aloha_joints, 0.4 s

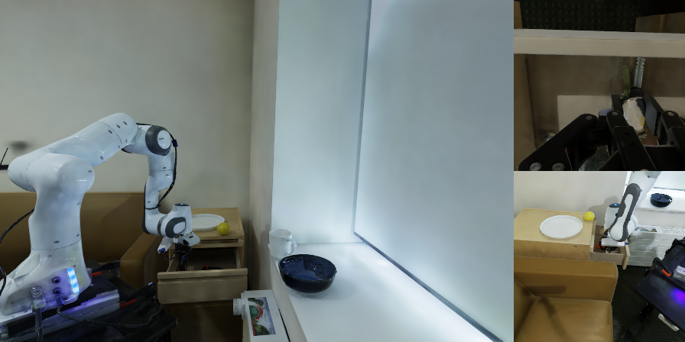R joints 14 59 -1 -116 2 176 54, 505 125 57, 1 1 -100, 70 71 2, 28. Camera -205 -846 709, 79 60 -13, 60 -80 1
[0.243, 1.038, -0.009, -2.023, 0.039, 3.079, 0.946, 0.31]

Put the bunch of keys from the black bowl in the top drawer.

[0.224, 1.100, -0.004, -1.946, 0.046, 3.082, 0.950, 0.00]
